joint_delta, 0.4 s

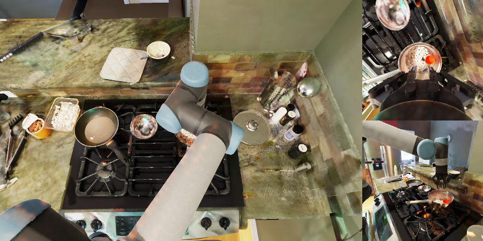R joints -212 -80 99 -114 -90 -91, 553 -183 220, 8 -4 -100, 86 -51 8, 32. Camera 182 -134 915, 46 0 -89, -1 -100 0

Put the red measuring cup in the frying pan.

R494546511439506428492
